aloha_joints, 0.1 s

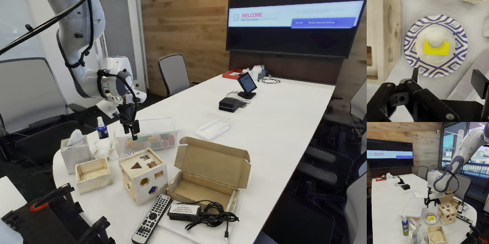R joints 0 35 18 -120 -23 152 45, 541 191 173, 0 0 -100, 20 98 0, 73. Camera 75 -490 636, 69 56 -45, 62 -78 -2
[-0.001, 0.602, 0.309, -2.102, -0.402, 2.653, 0.793, 0.84]

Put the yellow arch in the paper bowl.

done
